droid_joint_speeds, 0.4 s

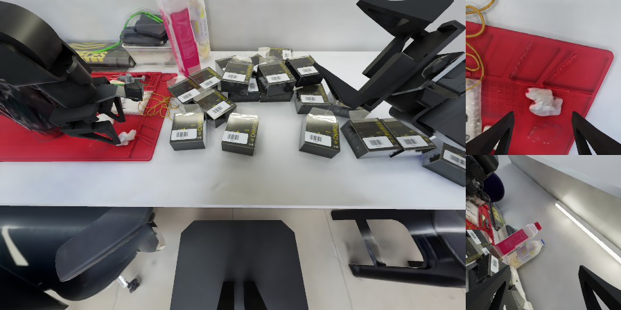R joints -73 71 94 -133 -15 -25 -9, 457 -126 199, 50 83 26, 33 -46 83, 71. L joints 110 -66 -118 117 85 -30 -75, 434 285 39, 2 -1 -100, -98 -18 -2, 61. Torso joints 140. Base. Camera 220 24 299, 49 0 -87, 0 -100 0

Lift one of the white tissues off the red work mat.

[0.00, 0.00, 0.00, 0.00, 0.00, 0.00, 0.00, 0.28, -0.06, 0.00, -0.02, 0.00, -0.07, 0.03, 0.06, 0.39, 0.000, 0.000, 0.000, 0.000]
